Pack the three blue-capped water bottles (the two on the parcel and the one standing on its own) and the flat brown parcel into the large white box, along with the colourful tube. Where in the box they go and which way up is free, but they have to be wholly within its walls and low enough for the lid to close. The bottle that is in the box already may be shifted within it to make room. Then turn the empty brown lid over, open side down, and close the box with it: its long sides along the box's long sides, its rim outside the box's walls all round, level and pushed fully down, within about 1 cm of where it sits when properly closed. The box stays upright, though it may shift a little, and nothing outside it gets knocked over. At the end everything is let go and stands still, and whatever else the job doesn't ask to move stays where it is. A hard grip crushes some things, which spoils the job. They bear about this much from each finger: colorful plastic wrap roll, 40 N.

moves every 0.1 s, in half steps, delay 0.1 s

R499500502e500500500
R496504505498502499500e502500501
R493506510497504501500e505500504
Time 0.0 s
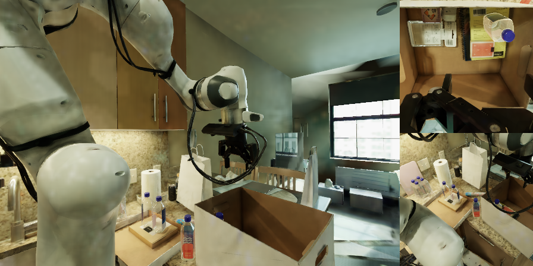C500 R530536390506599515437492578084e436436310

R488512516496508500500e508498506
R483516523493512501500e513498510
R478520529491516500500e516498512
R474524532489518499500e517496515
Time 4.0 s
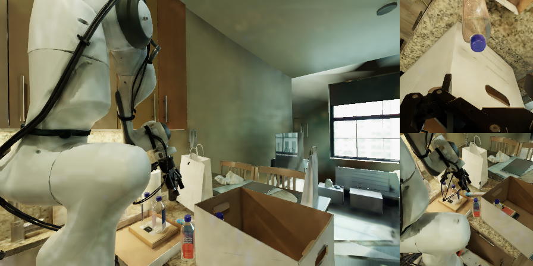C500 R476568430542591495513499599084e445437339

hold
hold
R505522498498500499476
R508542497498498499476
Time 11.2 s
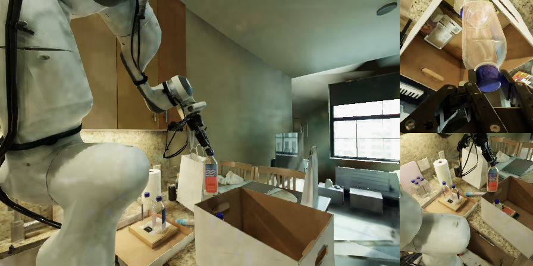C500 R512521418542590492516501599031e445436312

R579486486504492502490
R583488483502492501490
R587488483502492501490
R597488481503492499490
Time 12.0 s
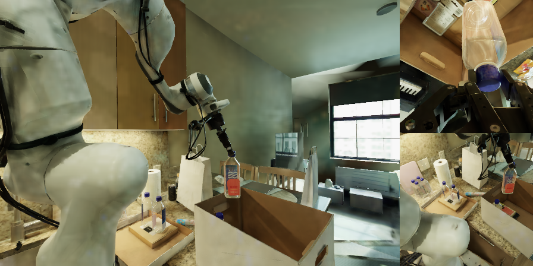C500 R532522409541591494515500599031e447436312

R595484491500494500490
R597482490499494497490
R599482491499494497490
R610482487499494497490
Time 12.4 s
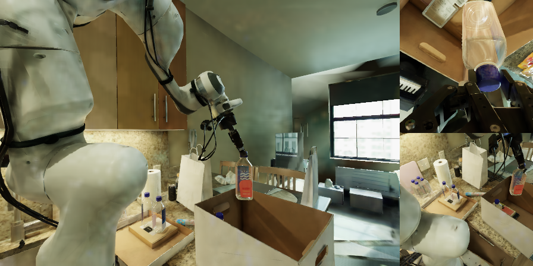C500 R543522405541591494515500599031e449436314

R595484491
R600484489
R603484488
R610484485
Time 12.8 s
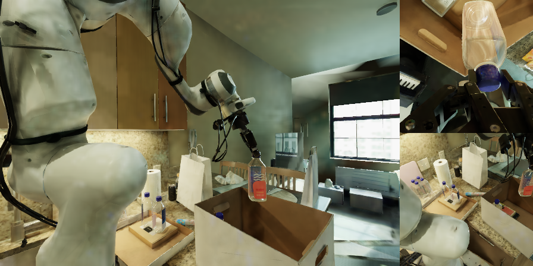C500 R555522401542590494514500599031e451435317

R595484491
R597484490
R602482490
R612482486
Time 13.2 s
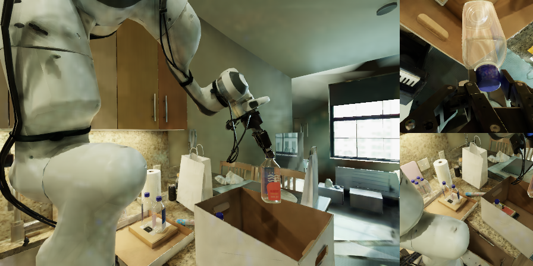C500 R566522398542591494514500599031e454436322

R598482488
R601486487
R604488489
R615490485
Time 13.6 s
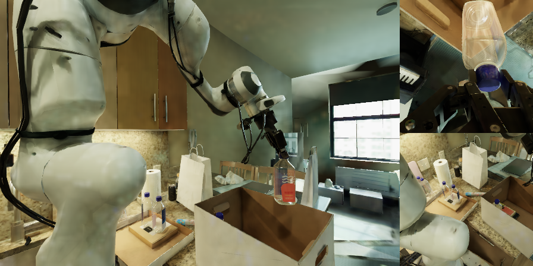C500 R577522394541591494514500599031e457436327

R600488489
R590510491499494497490
R581532496499494497490
R579552495499494497490
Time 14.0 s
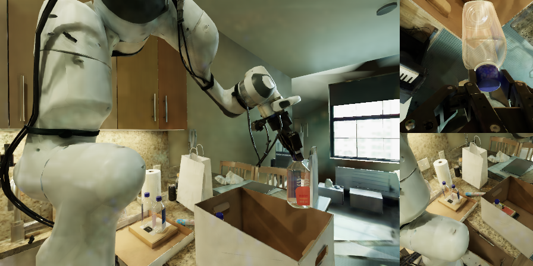C500 R586526391540591495514499599031e461438334

R567538498497496497490
R555546501498496495490
R543552507498494495490
R536564508500494496490
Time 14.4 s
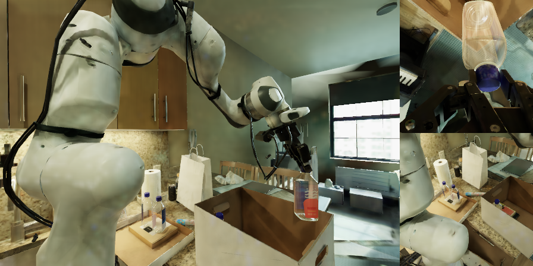C500 R591536390540591494514500599031e465440341

R531554505500494496490
R528562502500494496490
R525566503502494496490
R524576505502494496490
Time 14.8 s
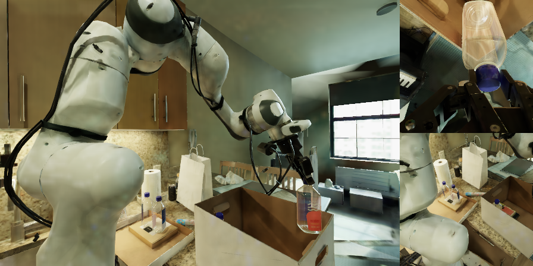C500 R593547390541591494514501599031e468443347

R524558505501494498490
R524562505501494498490
R526566505502494496490
R527574504502494496490
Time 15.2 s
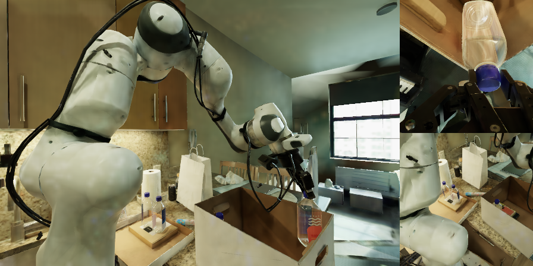C500 R593559390540591494514501599031e472447353

R525560503502494496490
R527564504502494496490
R527566504502494496490
R527576504502494496490
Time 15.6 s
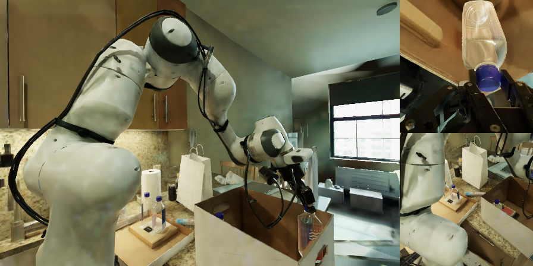C500 R593571390541591494514500599031e476451358

R527560504499494497490
R527558504499494497490
R528552506500494496490
R532546508502494496490
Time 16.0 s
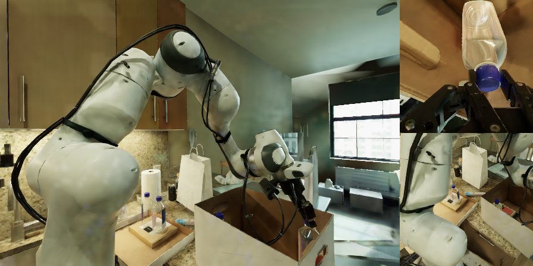C500 R593582389540591494514501599031e481456362

R532536506502496496490
R534530507502496496490
R536520508501496494490
R535516510501494494490
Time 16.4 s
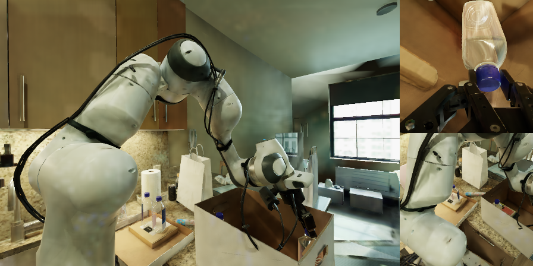C500 R593589389540592494514501599031e483459364

R533510511500496496490
R533508511502496496490
R534506511502496496490
R534508511503496495490
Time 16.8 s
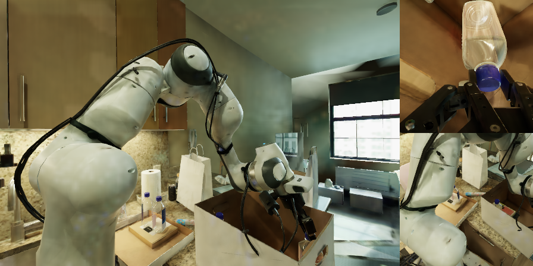C500 R593592389540592494513501599031e485461365

R533508509503496495490
R532506508500496496490
R532500508
R533494511
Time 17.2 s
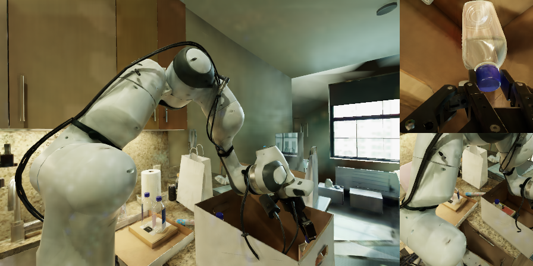C500 R593595389540591494513501599031e486463366

R533492511
R531492510
R528494506502496496518
R519496502501498498518
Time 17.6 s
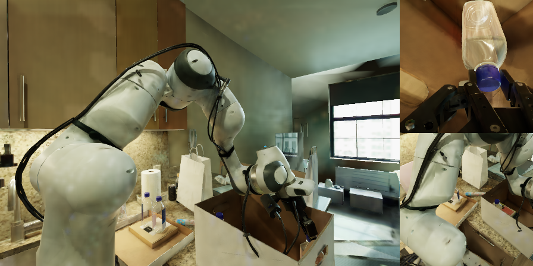C500 R596594390541591494513500599031e487463366

R511498501501498498518
R502498501500498500511
hold
R497498503
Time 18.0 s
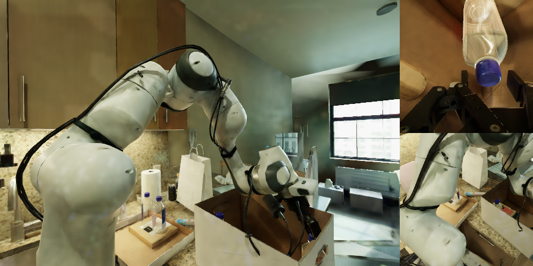C500 R597594390542591495512500599048e487464366

R497498503
R497498503
R497498503
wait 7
R488476501500500500511
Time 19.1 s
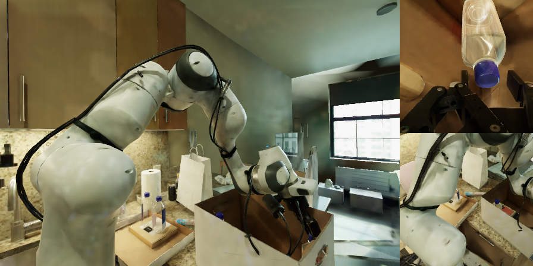C500 R597594390542591495511500599048e487464366

R479456502500500500511
R461418504500500500509
R446388503
R428366498
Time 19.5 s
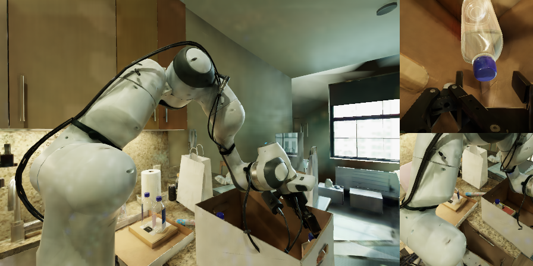C500 R596586392543590497510499599059e483459364

R414360491
R408368484497506505500
R407378481497506505500
R420406478497506505500
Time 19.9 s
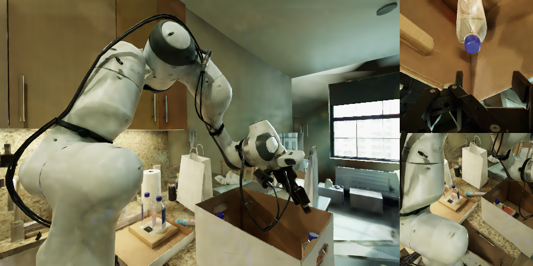C500 R588565395544590497509499600059e472448356

R431430477499506506500
R449464477497506505500
R465488475498506504500
R477502478497506503500
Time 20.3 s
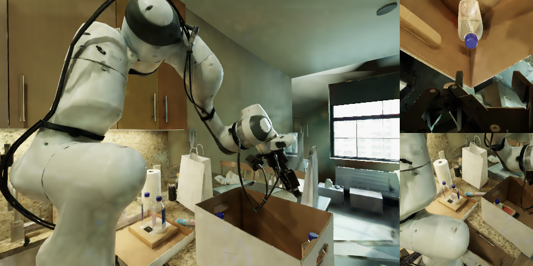C500 R582555395543590498509498600059e465442347

R483508479497506503500
R486508483495506502500
R488506483496506500500
R489502486
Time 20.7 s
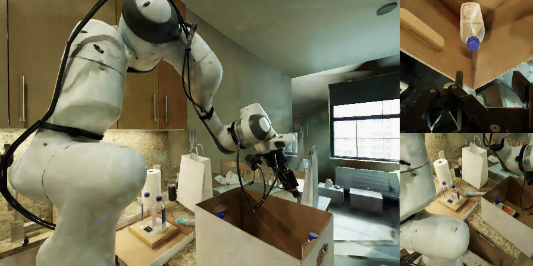C500 R581556393542591496511499599059e465442346

R493500490
R496498494
R499496497
hold
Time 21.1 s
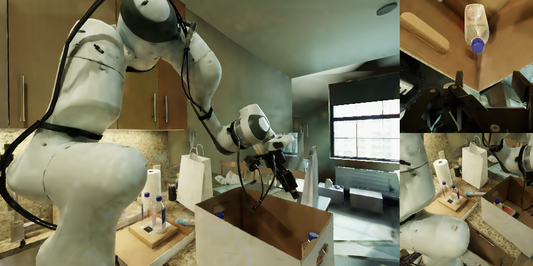C500 R580556392542590495512500599059e464441345

hold
hold
R486504525499492502500e498500504
R446514583497474505500e492502512
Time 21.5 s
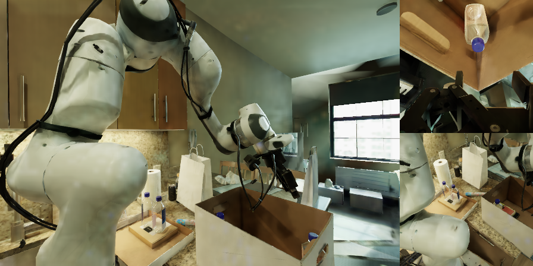C500 R580556392542590495512500599059e464441346

R379526667495446511500e481502522
R294538746492414516500e466502531
R328530696493430515500e472502527
R268534712492414518500e462502529
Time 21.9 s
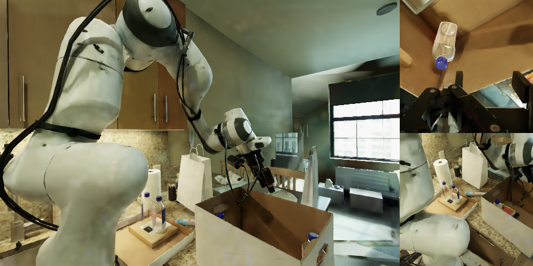C500 R557560422538593505481502598059e460441348

R346522629492438512500e476502518
R263528659491416514500e465502519
R328520606493438510500e476500513
R232526632491414514500e460500515
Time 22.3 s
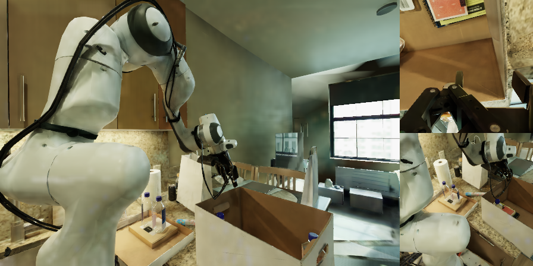C500 R525563446529595514447504584059e455441352

R307520585493436510500e473500510
R226522592491414514500e460500510
R176522577490400513500e452500509
R245518552492422512500e463500505
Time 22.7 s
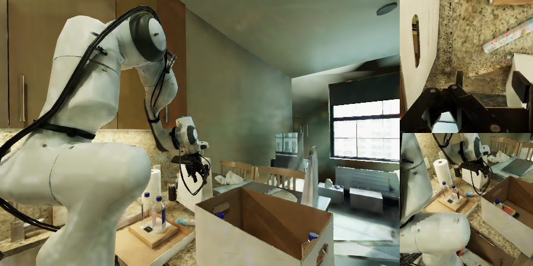C500 R486565462517596520417504555059e449441353

R238516529493422510500e462500502
R279514506494430508500e469500501
R327512497495442506500e476500500
R395510493495464506500e487500500
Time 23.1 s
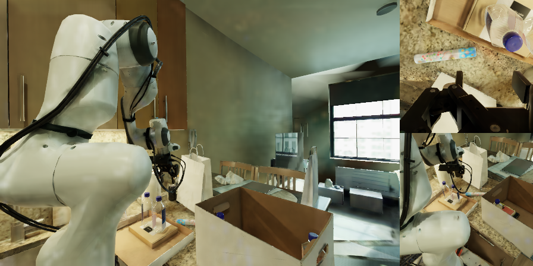C500 R446567466506597521402502521059e443441353

R459508494497482505500
R497508497498492504500
R508508497
R508508497
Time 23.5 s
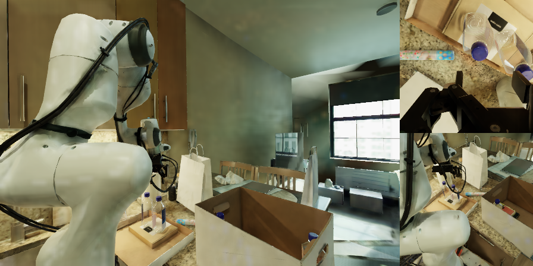C500 R440567466504598521401502514059e442441353

R508508497
R505508498
R502506501
R497504503
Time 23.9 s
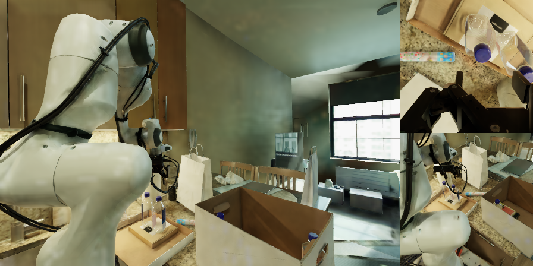C500 R442567465503598520401501513059e442441353

R494502504
R496502505
R498502504
R500502504
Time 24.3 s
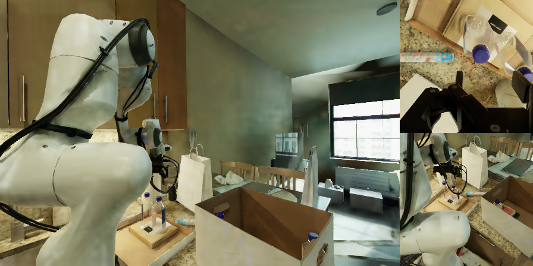C500 R441567465503598520401500513059e442441353

R500502504
R500502504
R500502504
R500502504
R500528504
R499554506
R499574506
R500580509
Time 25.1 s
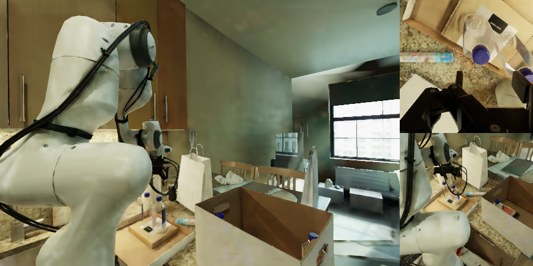C500 R441572465502598521401500513059e442443356

R500572509
R502558510
R502542510
R504526511
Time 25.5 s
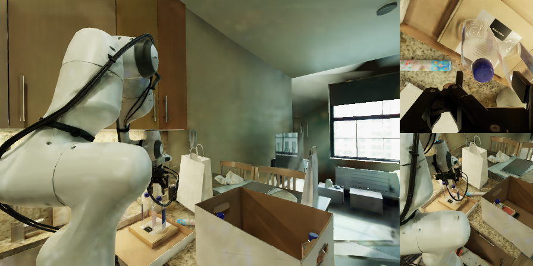C500 R441582465502598520401499512059e442446362

R505518513
R504516515
R506516516
R505518518
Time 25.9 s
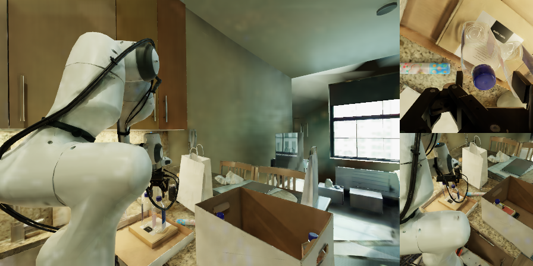C500 R440585465502598521401499512059e442447365

R505520518
R505520518
R506514516
R504508515
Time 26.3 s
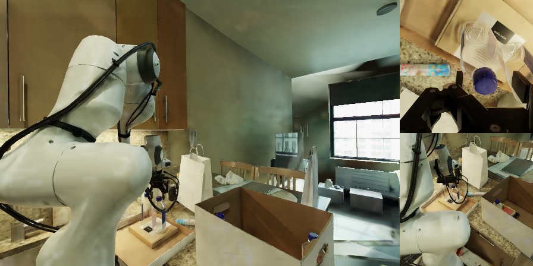C500 R440588466501598520401499512059e442448367

R505502513501502498460
R505500513501502498460
R506500511501502498460
R506500511499502497460
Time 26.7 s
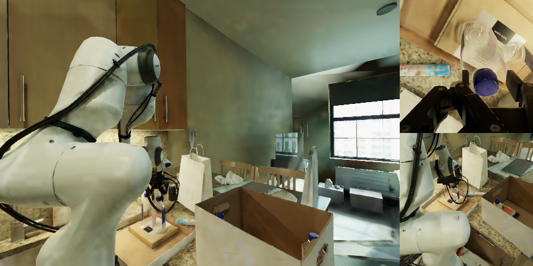C500 R441588466501598521401499512036e442449368

R504500511499502497463
R504500506499502497470
R501502503499502497470
R501500498498500499470
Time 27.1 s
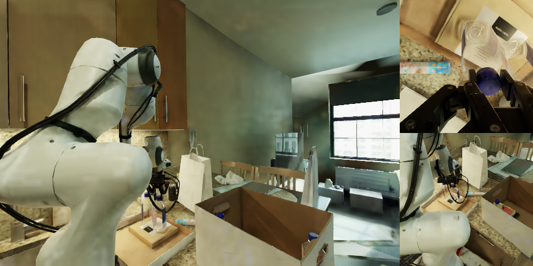C500 R441588468502598521401499513030e442449368

hold
R498500495
R498500495
R498500495
R497500497
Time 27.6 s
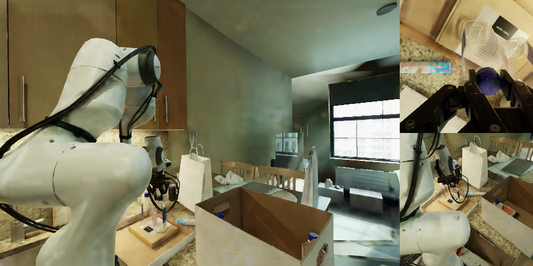C500 R441588468502598521401500513030e442449368

hold
hold
hold
hold
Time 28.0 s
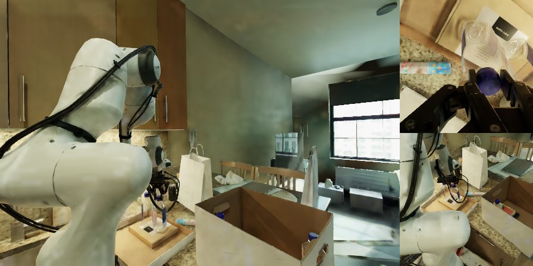C500 R441588468503598521401500513030e442449368

R501474498
R501450498
R501404498
R498364499
R497334497
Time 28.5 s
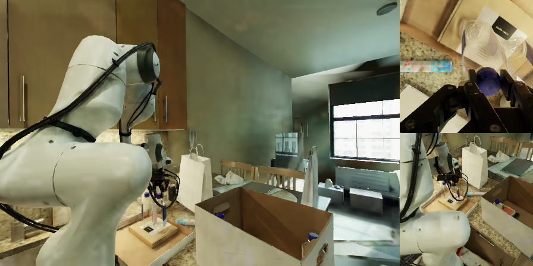C500 R442581468503598519401501514030e442446363

R496322494
R498320490
R500326487
R512334484501500503490
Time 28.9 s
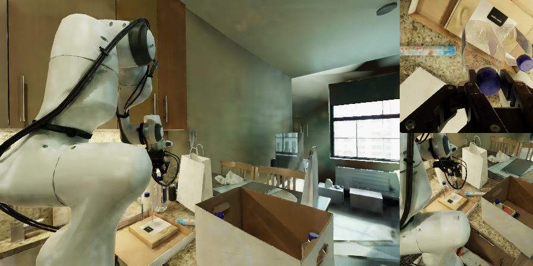C500 R442555468504598520401501514030e442440350

R525340479501504503490
R553354472504508502490
R578364465504510502490
R588396461504510502490
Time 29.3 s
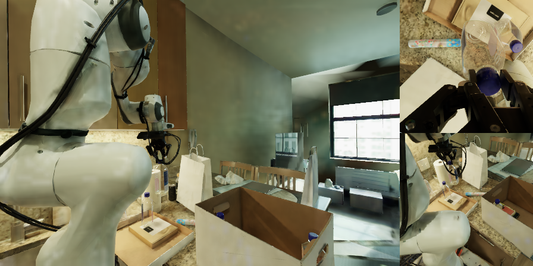C500 R448533465505598519402501518030e443436338

R591422461503510503490
R586442462503510503490
R560464475501508503490
R561474473502508501490
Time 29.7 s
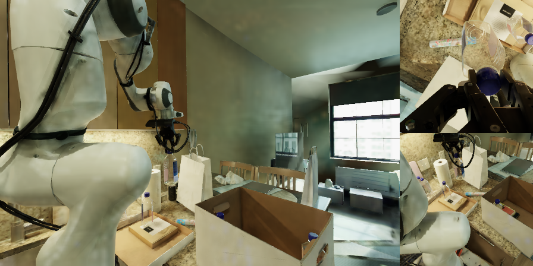C500 R461523459506598519403501525030e445435330

R566482471504508502490
R579482466504510502490
R567486469504508500490
R570490464504508500490
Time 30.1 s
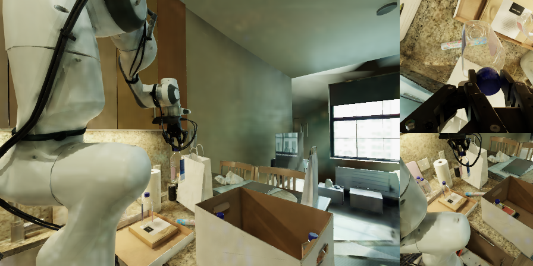C500 R472521456506598518405500531030e446435327

R571494460503508499490
R582496456503510499490
R568496463503508499490
R571496460503508499490
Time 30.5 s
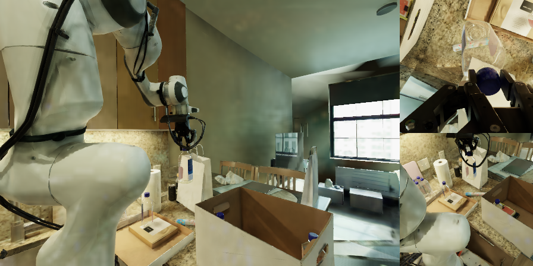C500 R482520451507598518407500537030e446435325

R574498459503508497490
R585498455503510497490
R569498461503506497490
R572496463503508497490
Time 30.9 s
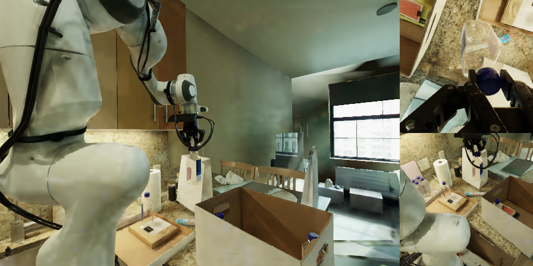C500 R491520447507598517409499542030e447435324

R575496462504508495490
R586496458503510495490
R570496464503506495490
R574496464503508495490
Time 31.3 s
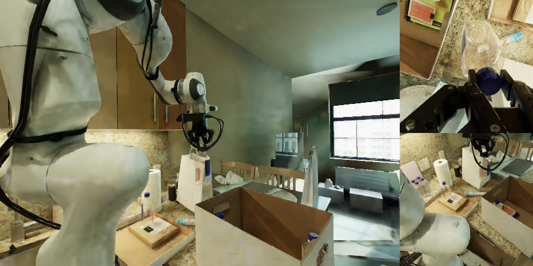C500 R504520441508598517413499549030e448435323

R576496465504508495490
R586496461504510495490
R574494468504506495490
R578494470503508495490
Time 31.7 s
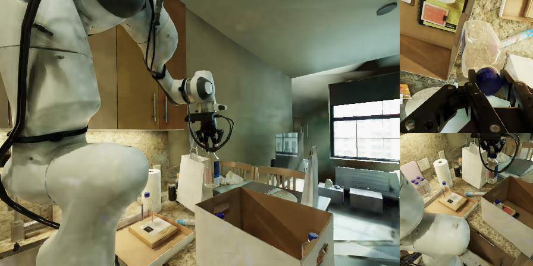C500 R514521435509598516416499554030e449435322

R581492472503508495490
R593492470503510495490
R582492480503508495490
R586494480503508495490
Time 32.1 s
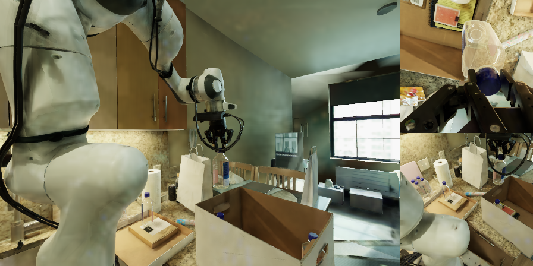C500 R524520430510598516419498559030e450435322

R591494480503508495490
R599496477503510495490
R585494484503508495490
R586494485503508495490
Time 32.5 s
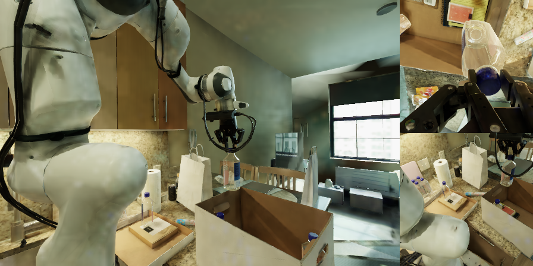C500 R535521424511598515423499564030e452435323

R589494484502510496490
R598496479503510497490
R584496486503508497490
R585496484503508497490
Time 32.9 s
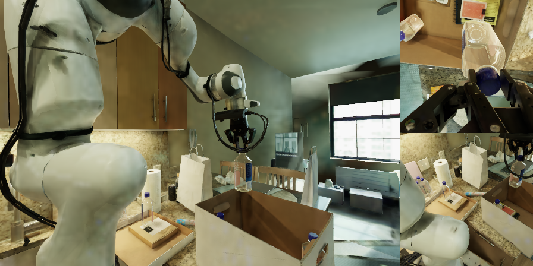C500 R546520420513598514427500568030e454436326

R589494484503510497490
R598494479503512497490
R585496484502508496490
R587500483502508496490
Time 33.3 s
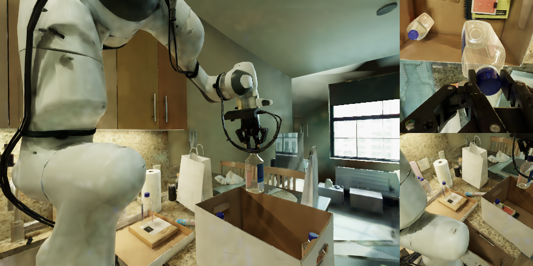C500 R557520415514598514431500573030e456436330

R590502482501508498490
R599504477501510498490
R584502481501508498490
R575526486501506498490
